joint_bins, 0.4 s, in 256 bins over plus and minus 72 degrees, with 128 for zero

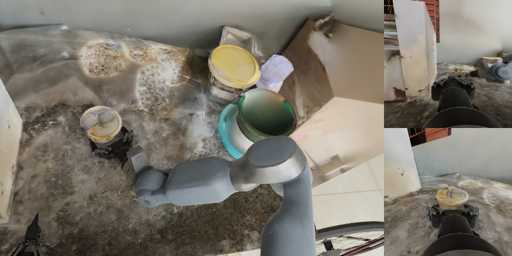R joints -161 -66 78 89 92 30 36, 604 20 9, 80 46 -38, 50 -87 0, 99. L joints 119 -77 -21 -130 0 -16 -10, 317 165 119, 99 -10 -10, -10 -100 0, 0. Camera 144 0 857, 47 -29 -84, -14 -96 25

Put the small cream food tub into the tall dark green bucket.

134 141 122 128 123 128 98 145 128 128 128 128 128 128 128 1
